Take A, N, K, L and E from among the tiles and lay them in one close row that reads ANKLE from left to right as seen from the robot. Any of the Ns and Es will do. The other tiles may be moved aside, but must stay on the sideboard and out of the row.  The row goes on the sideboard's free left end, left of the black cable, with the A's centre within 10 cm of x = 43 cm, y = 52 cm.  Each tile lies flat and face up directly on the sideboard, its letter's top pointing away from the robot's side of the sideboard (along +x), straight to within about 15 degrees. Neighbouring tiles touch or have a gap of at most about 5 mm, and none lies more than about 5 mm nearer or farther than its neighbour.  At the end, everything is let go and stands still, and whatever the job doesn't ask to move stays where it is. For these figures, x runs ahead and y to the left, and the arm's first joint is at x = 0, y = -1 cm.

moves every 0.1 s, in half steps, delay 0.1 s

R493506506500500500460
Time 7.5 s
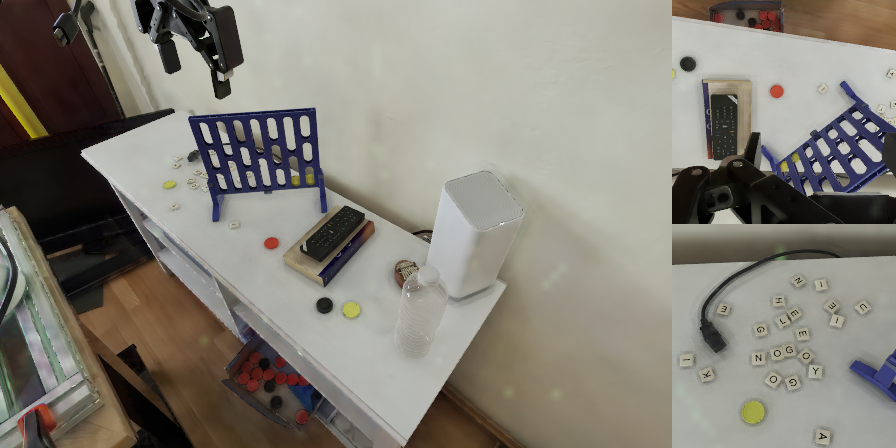C545 R452550361489599512417484554088e359444301

R486514511500500500460
R467530529498504499460
R453544544499506497460
R430564565498512495470
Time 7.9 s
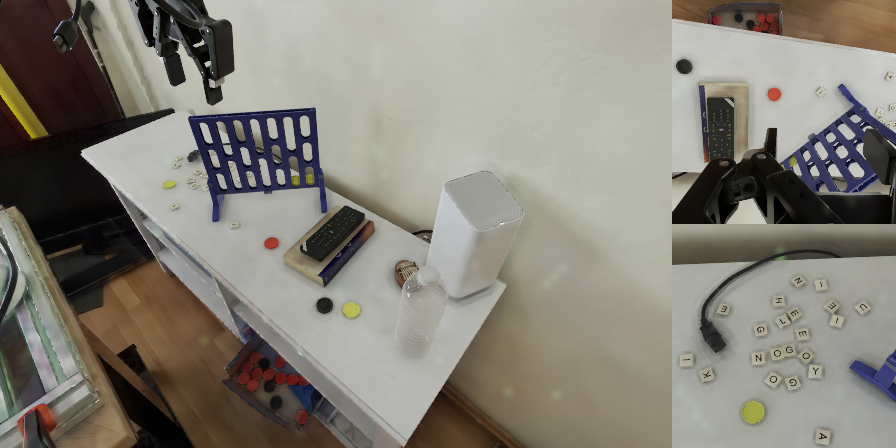C545 R450552363489599511417485554061e359444301

R413578578498514495479
R400588588498518495489
R393592592498518495500
R394596590498520495500
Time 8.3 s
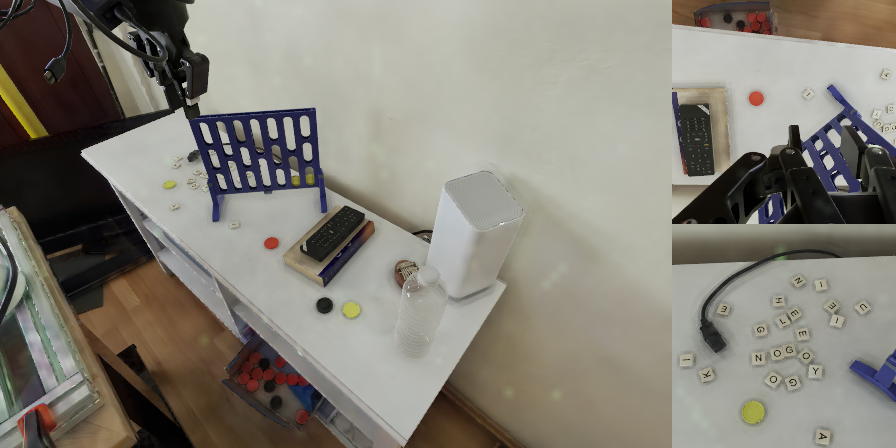C545 R438564374491599509420488558036e359444304

R397598589497520496500
R398602587497520496500
R400604588497520496500
R402608587496520498500
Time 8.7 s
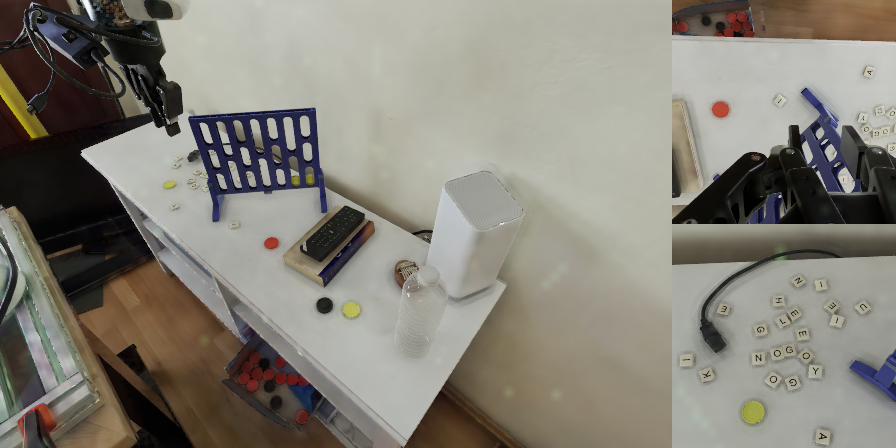C545 R422578387495600507424491565036e362443311

R404612588495520497500
R407616587495520497500
R408620588494520499500
R414628586494520499500
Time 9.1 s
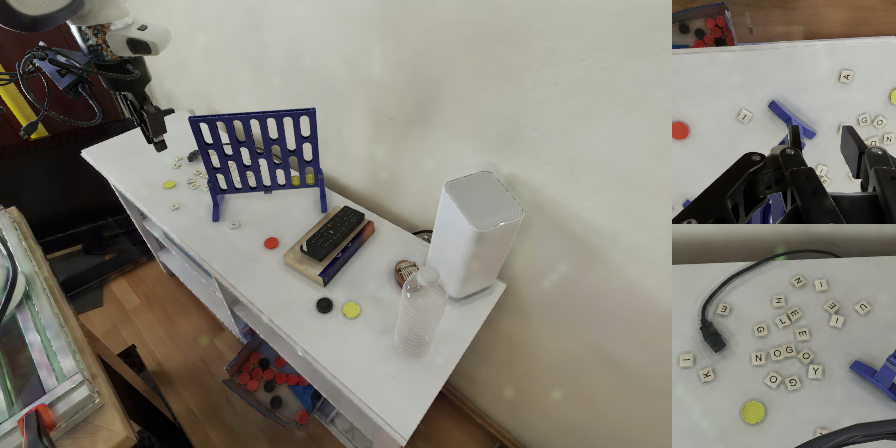C545 R404595400498600505430495572036e370444329

R421636584494520499500
R435644578494518499500
R446652569494518499500
R467646553494516499500
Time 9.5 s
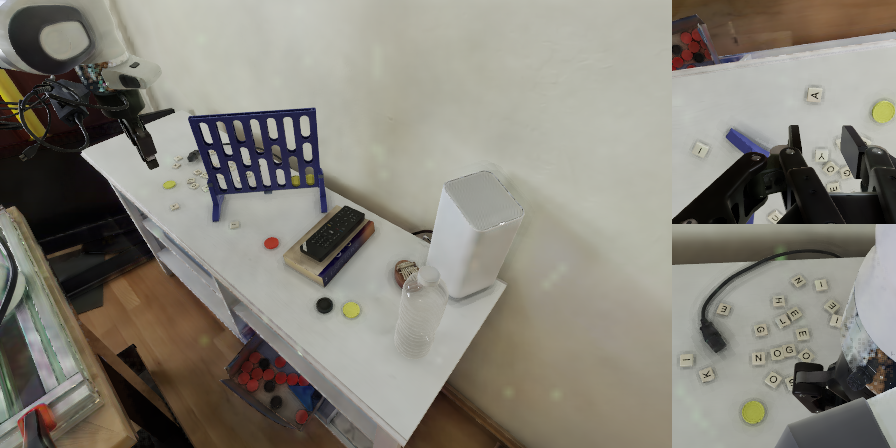C545 R391613409498600503437497577036e377452351

R485640542493514497500
R500620529495510496500
R510602520497508496500
R513576515
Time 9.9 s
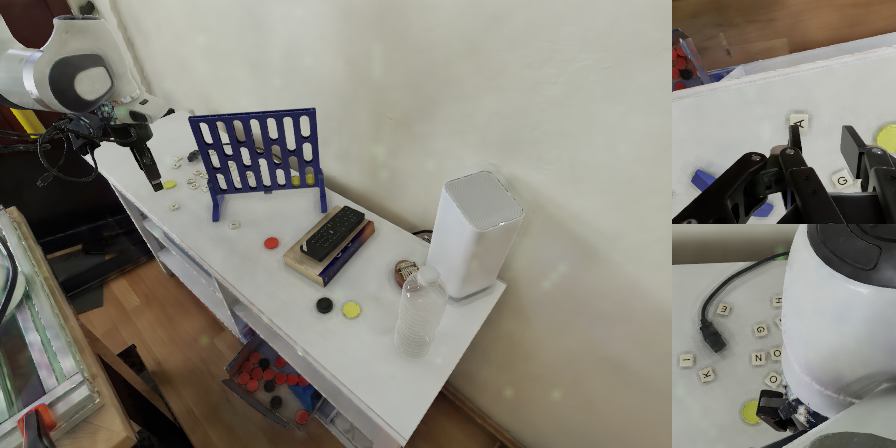C545 R388629413498600500441499581036e379462368

R514556513
R514532513
R510516511
R508506511
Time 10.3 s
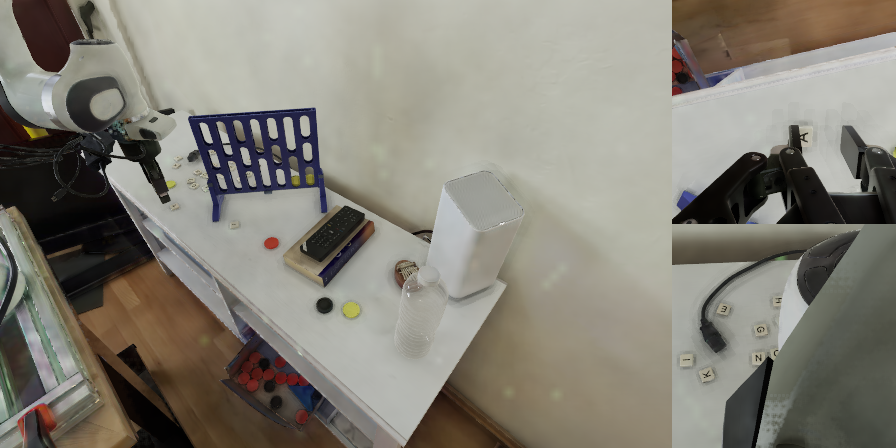C545 R388637413499600499442500581036e381470375

R509500509
R508500506
R508500506
R506500505
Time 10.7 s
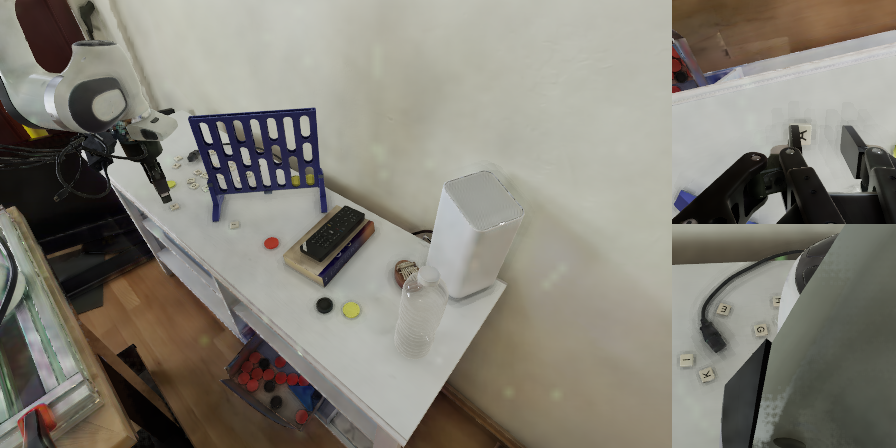C545 R389637414499600500442500582036e381470376

R503502504
hold
hold
hold
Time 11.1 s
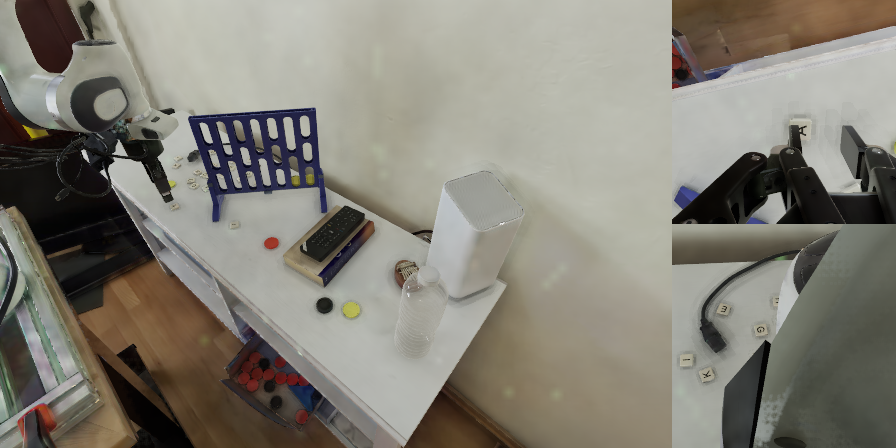C545 R389637415500600500442500582036e381470376

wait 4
R499498497
R496498494500502500500
R496498494
R496498494
R496498494
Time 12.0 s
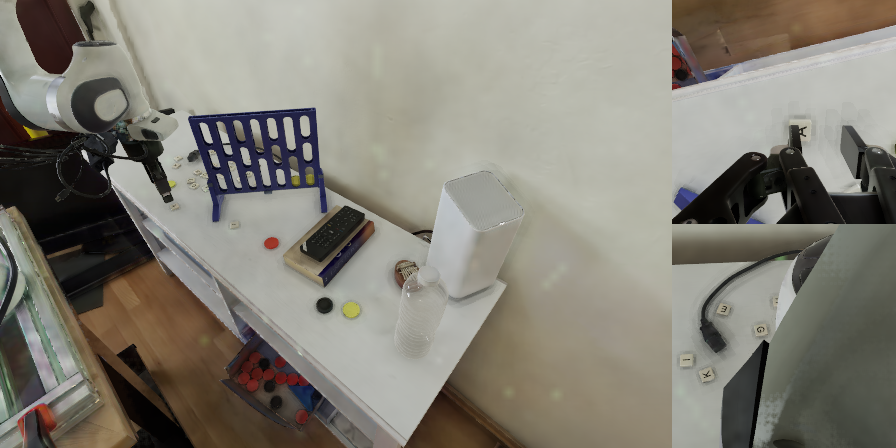C545 R389638415500600500443500582036e380471376

R498498495
R498498495
R498498495
R498498495
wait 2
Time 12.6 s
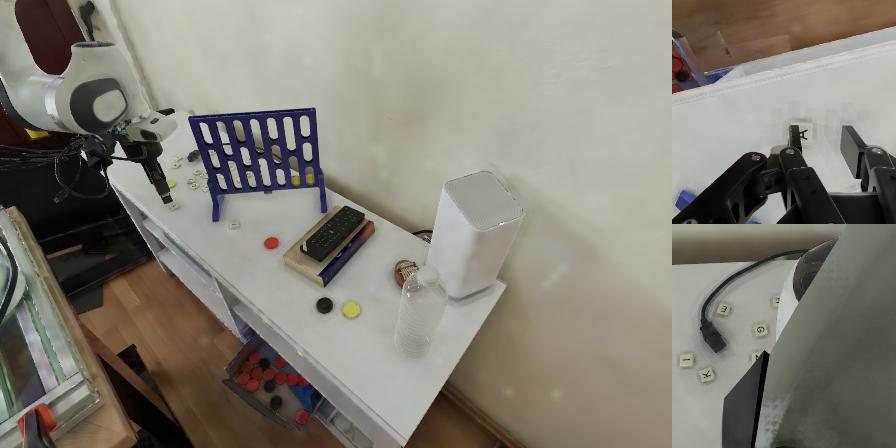C545 R389638414500600500443500582036e380471376

hold
hold
hold
hold
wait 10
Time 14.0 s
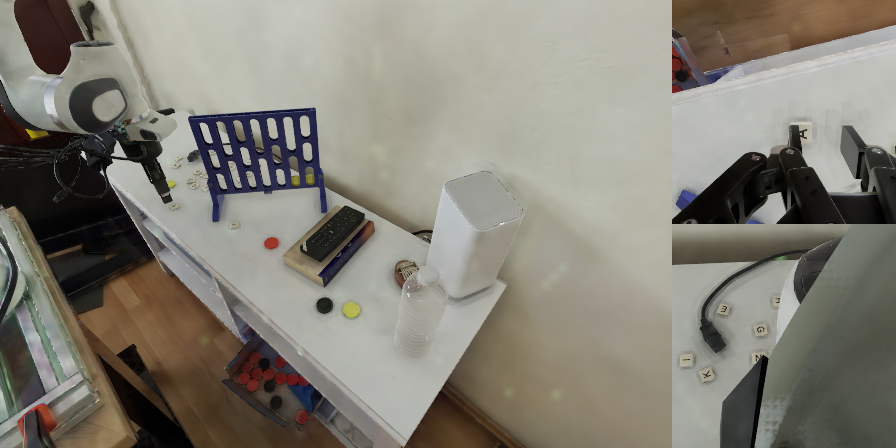C545 R389638414500600500443500582036e381470376

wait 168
R507500499
R514500498
R518500495
R520500494
R513500495
R507500499
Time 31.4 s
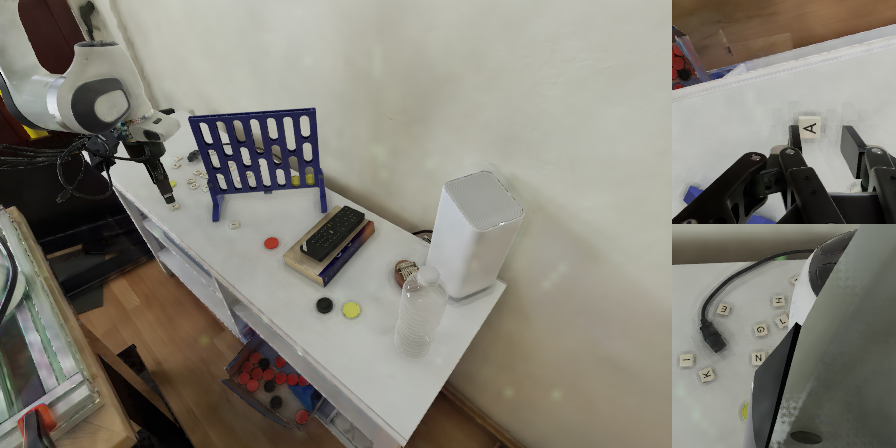C545 R391638413500600500444500583036e382470376

hold
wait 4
R499508497
R499516497
R499524497
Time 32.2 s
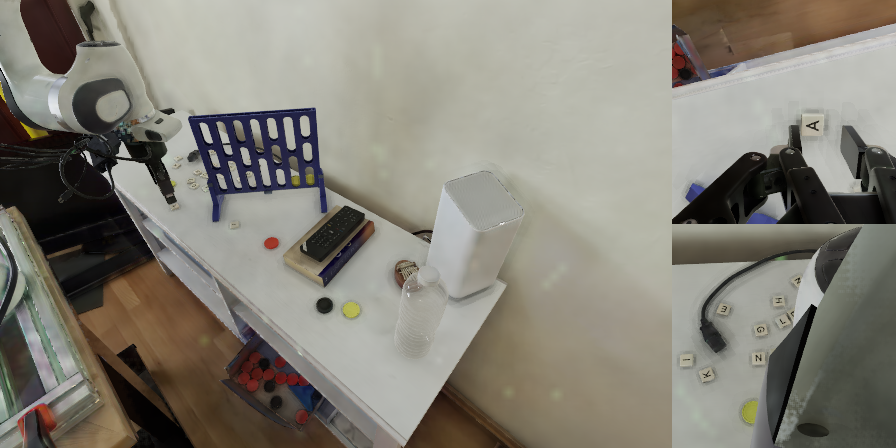C545 R392638413500600500443500582036e382471376

R500528500
R499528502
R500526504
R501524507
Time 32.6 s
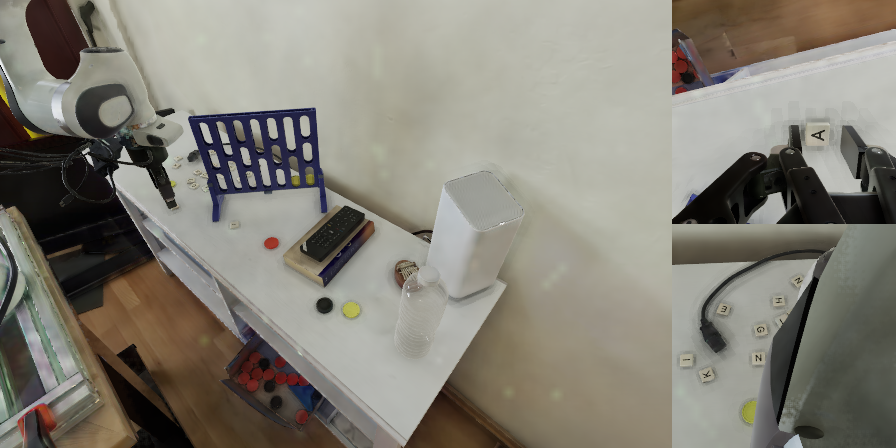C545 R392641412499600498443501582036e383473377

R501522507
R501518507
R501514507
R501510507
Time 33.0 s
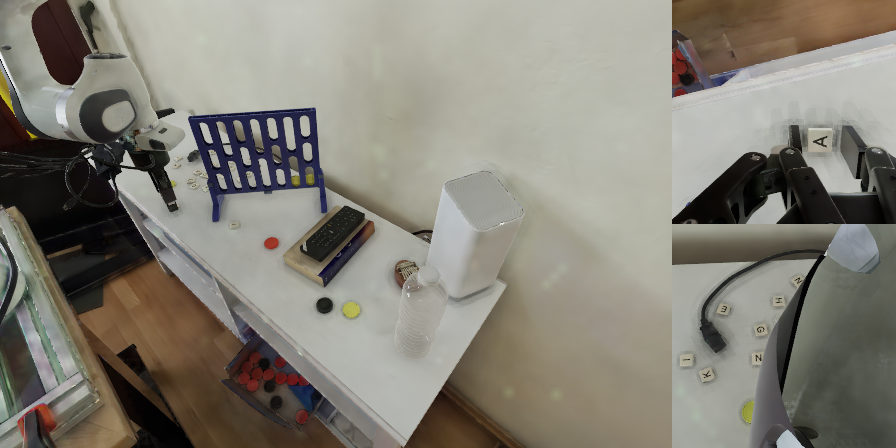C545 R391643412499600498443501582036e383475379

R501508507
R501506507
R501504507
R500504504
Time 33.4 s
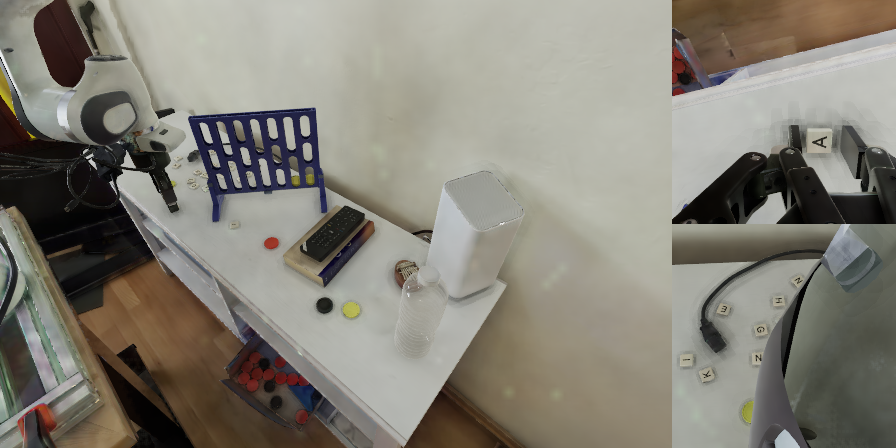C545 R392644412499600498443501582036e383476380

hold
hold
hold
hold
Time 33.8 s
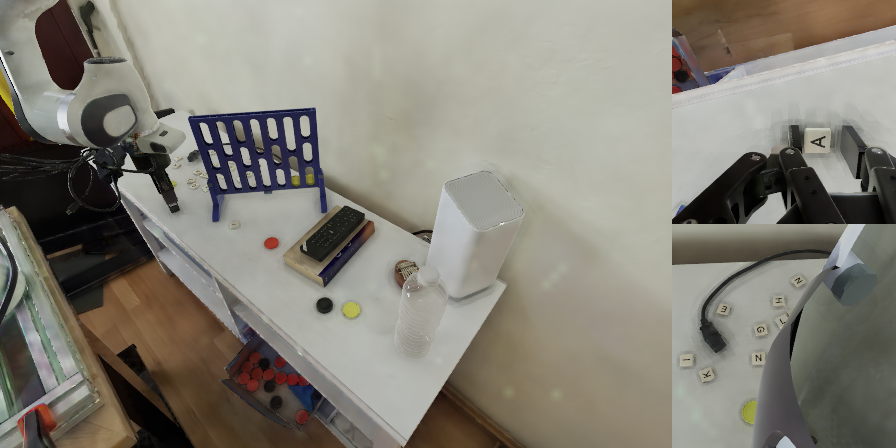C545 R392644413499600500443500582036e383476380

hold
hold
R500496500500502500465
R500496500500502500465
R500496500500502500467
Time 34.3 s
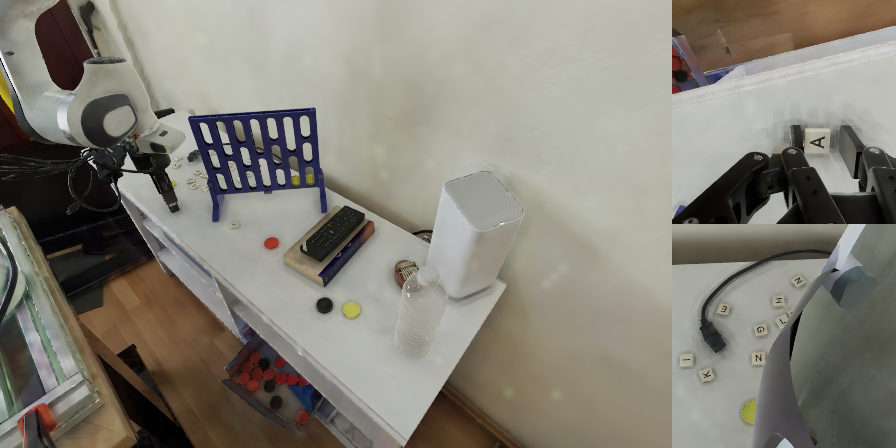C545 R392644413499600500443500582023e383476380

R500496500500502500477
R501486498500502500483
R501474498500502500483
R492452512500486500483
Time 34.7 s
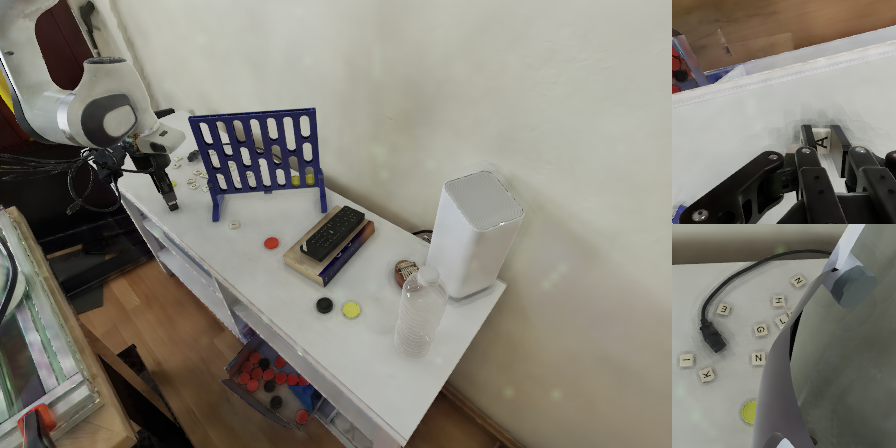C545 R392644413500600500443500582018e383475380

R485430524500470500490
R459430556498446499490
R438436581496430498490
R420454606496418500490
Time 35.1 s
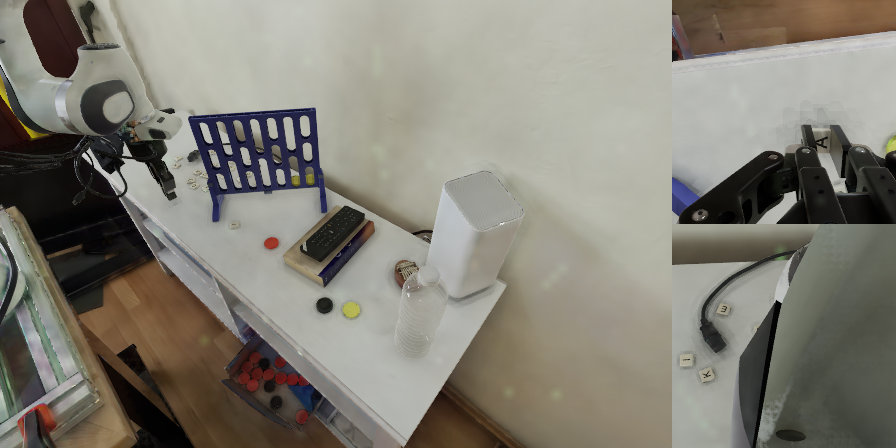C545 R388637421500600502427499569018e380472378

R412472622496412500490
R415486630496410500490
R420496635496408498490
R422508638495408497490
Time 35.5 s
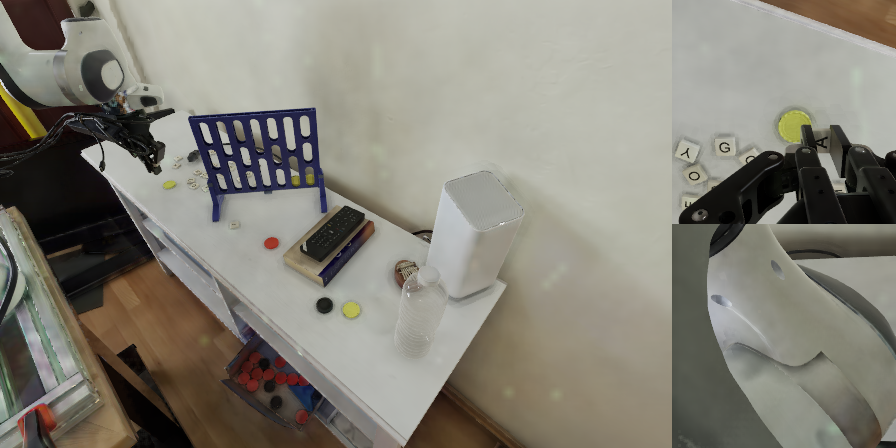C545 R375632437499600502406499535018e376471378

R422516640495408497490
R418522643495408497490
R417526645496408500490
R420528644496410500490
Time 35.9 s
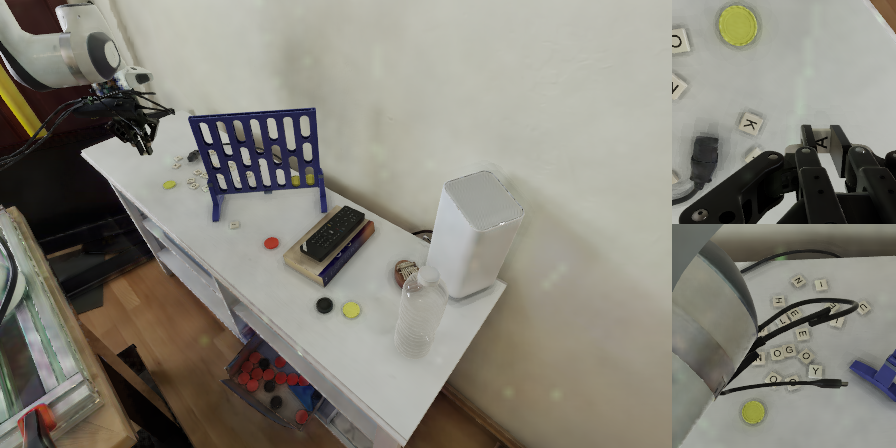C545 R360630459500600501401500483018e373479384

R423530641496412500490
R432534627496422500490
R440538615496430500490
R453550591497442501490
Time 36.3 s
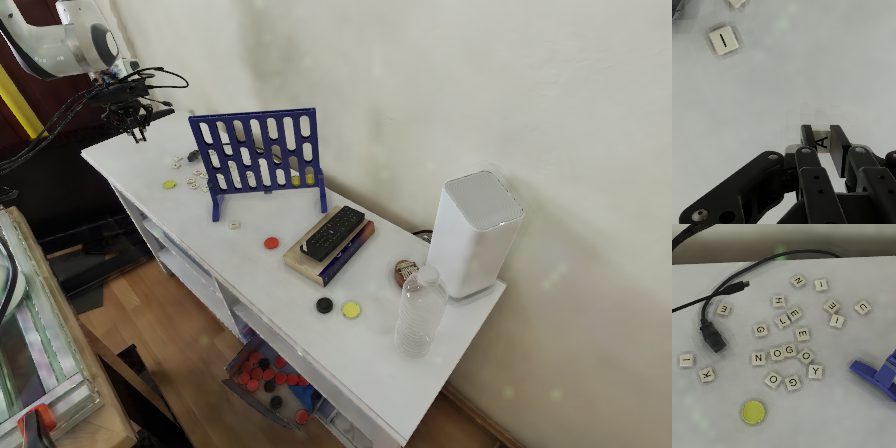C545 R349632477500600501417500445018e372490391

R466558573497452501490
R481558546497468501490
R492552527498482499490
R497536516498490499490
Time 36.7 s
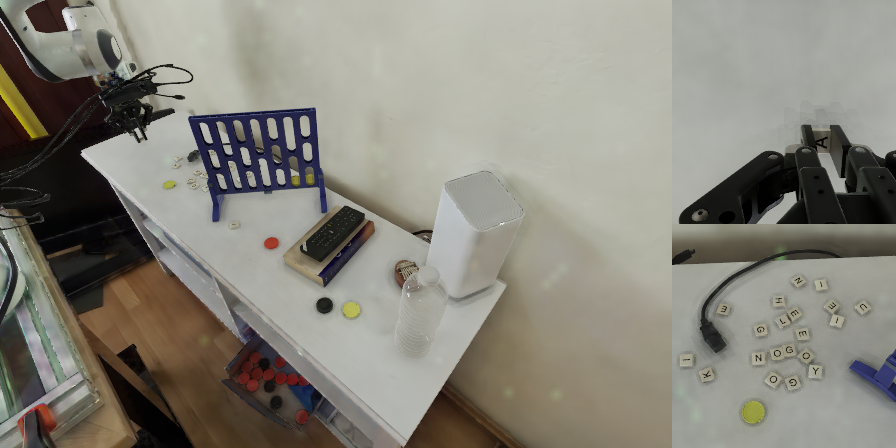C545 R345638484500600501428500431018e370499395

R499520511496494498490
R499508511
R498504508
R497504505
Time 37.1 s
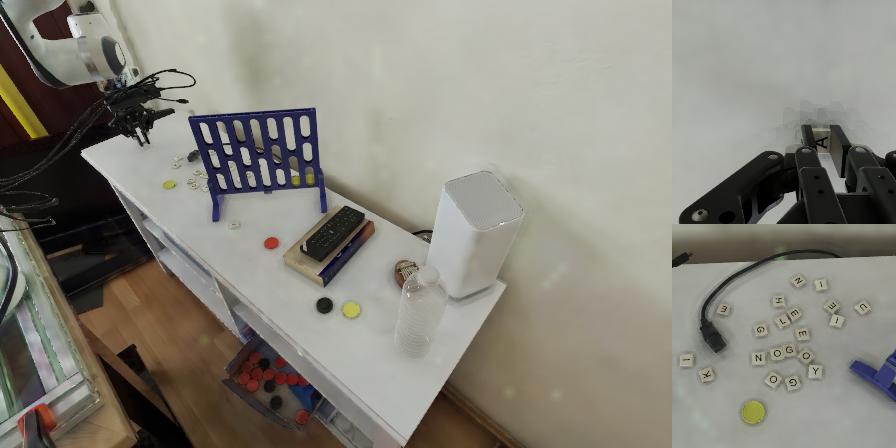C545 R345641486500600501430501429018e370503396

R499504502
R497506501
R499506502
R497504501
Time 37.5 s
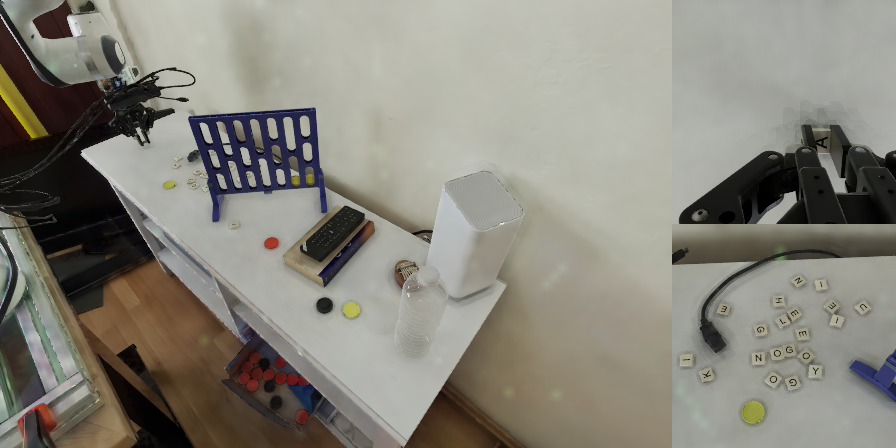C545 R345641486501600500430500428018e370504396

hold
hold
hold
hold
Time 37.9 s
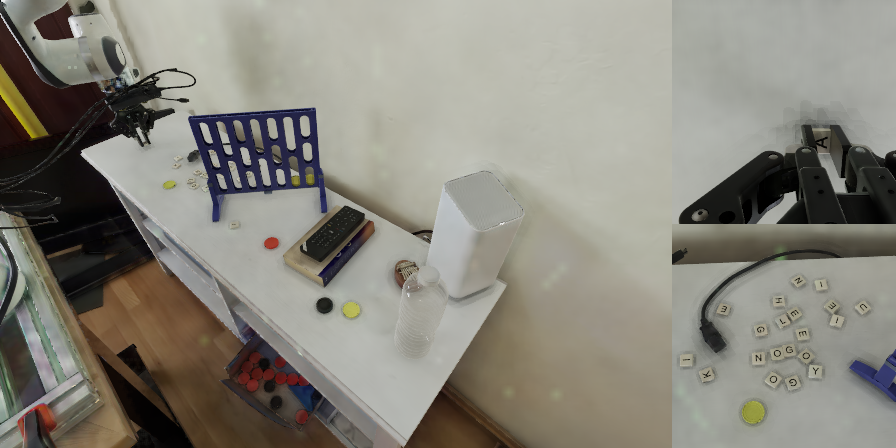C545 R344642486501600499431500428018e370505396

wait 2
R502504496
R504510497
R504512497
R504516497
R503516499
R504512502
R505508504
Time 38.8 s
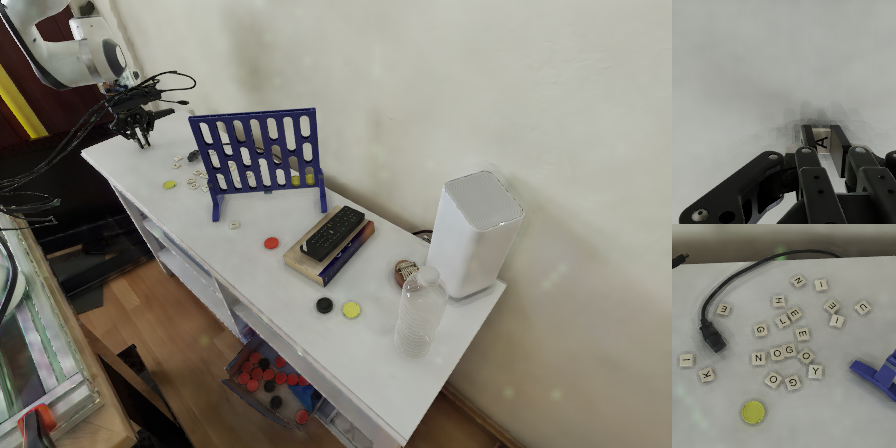C545 R344643485500600499431499428018e370505396

R505506504
R505504504
R505504504
R505504504
R504502502
hold
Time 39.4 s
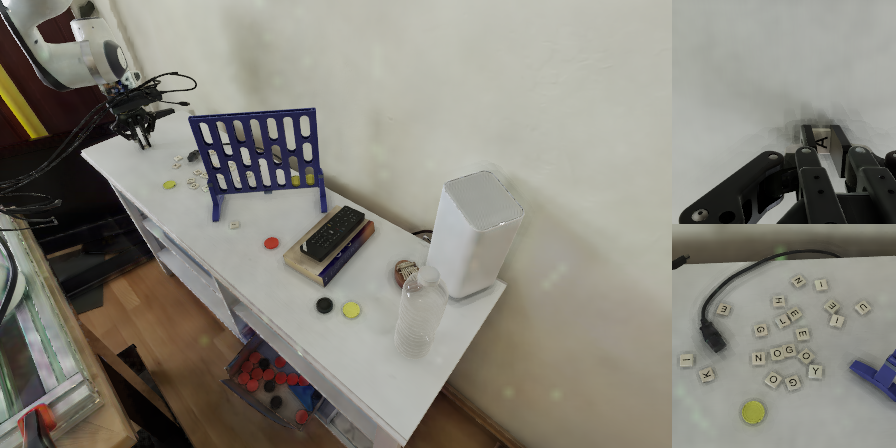C545 R344644486500600499430499428018e370506397

hold
hold
hold
hold
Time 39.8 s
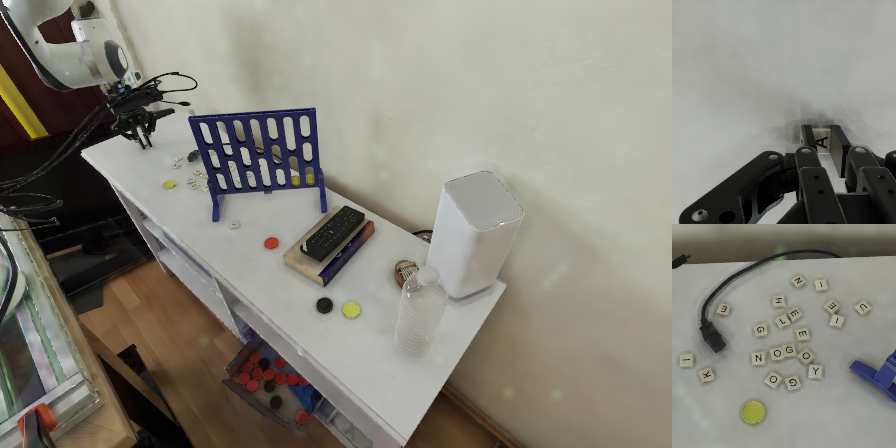C545 R345644486500600499430500428018e370506397

hold
R499502497500500500516
R499502497500500500516
R499502497500500500516
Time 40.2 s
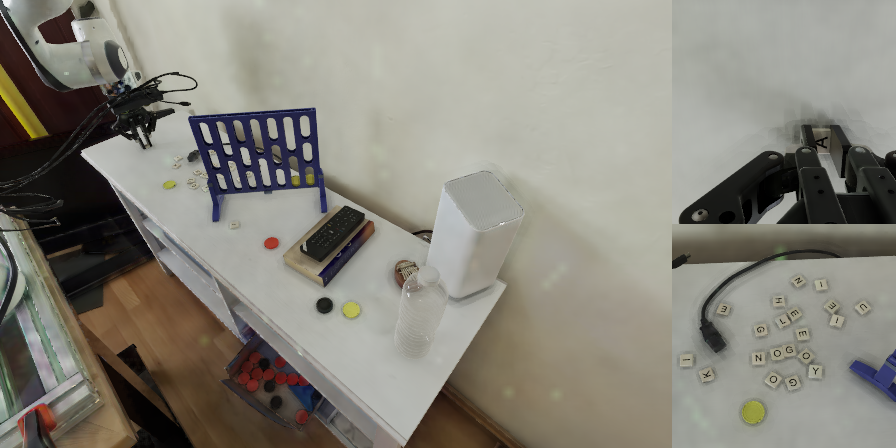C545 R345644486500600500430500428025e370506397

R499502497500500500508
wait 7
R500488496
R500478496
R512456488
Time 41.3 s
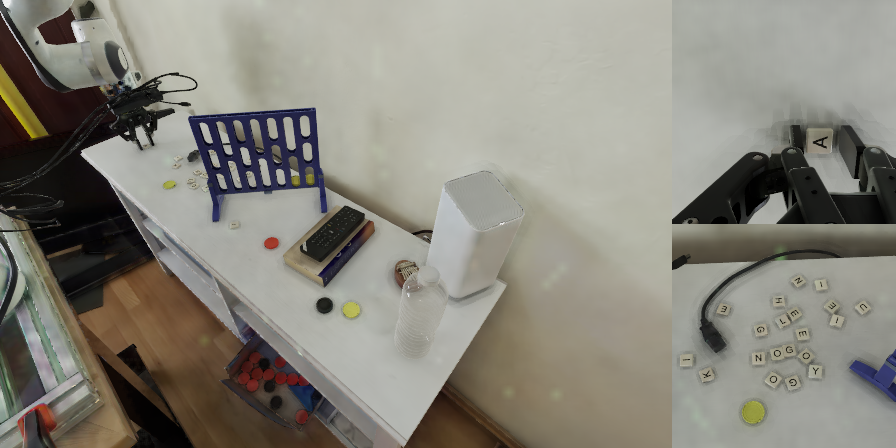C545 R345644486500600500430500428034e370506396

R525432479
R563426454500498500500
R596426432499496502500
R625440408497494501500
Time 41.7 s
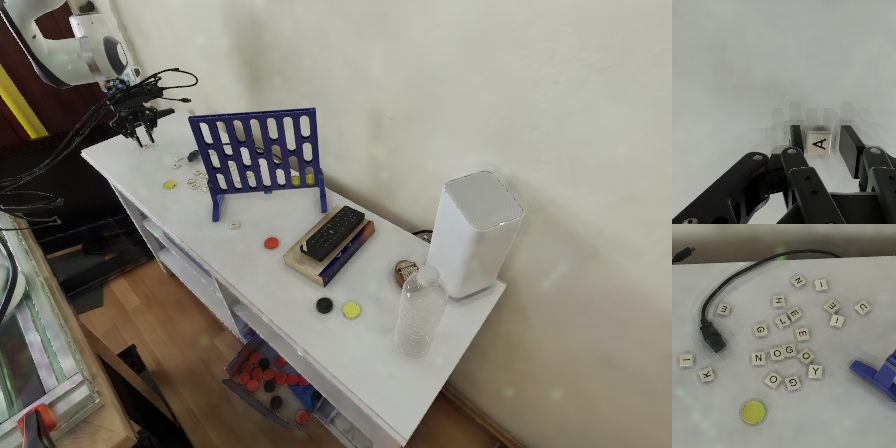C545 R350639484500600501431501427034e373500394

R640454393497494501500
R639464386497494501500
R636468384500494500500
R624472390500492500500
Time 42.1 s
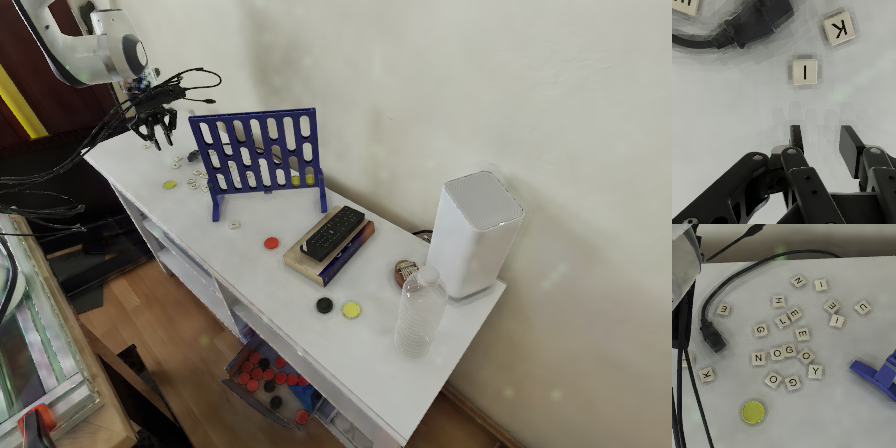C545 R369637472499600500432499427034e382491389

R617472396501492498500
R601478410501492498500
R589484422501492498500
R566496443500494500500
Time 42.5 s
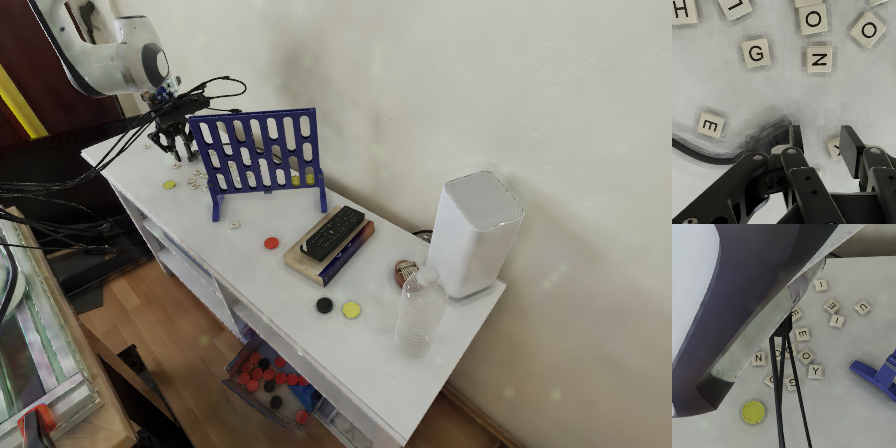C545 R390638456500600500434499425034e392485383

R548506458
R526508477
R510510493
R498506504
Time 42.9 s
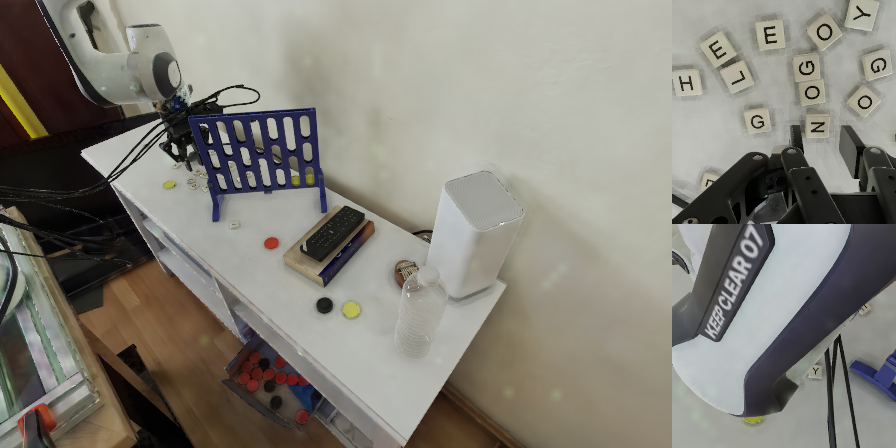C545 R396641450500600499434499425034e395484381

R496502509
R498498510
R499496511
R499494511
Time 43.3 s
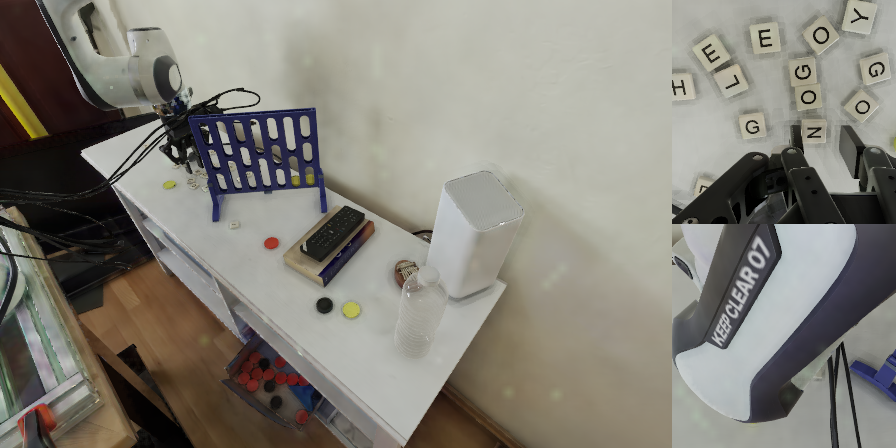C545 R396641449499600499435499424034e395485381

R499494511
R500496509
R500496509
R499496506
